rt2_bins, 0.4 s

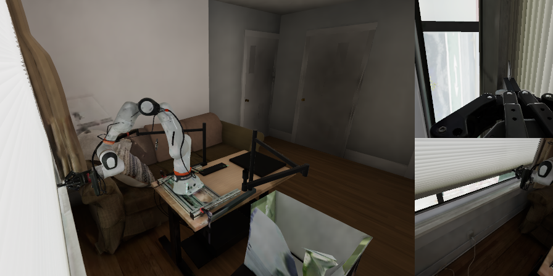R 679 -173 526, 100 2 -4, 4 0 100, 1. Camera 614 1090 1161, -57 -75 -35, -79 61 0

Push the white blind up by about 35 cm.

0 128 128 178 127 128 128 255
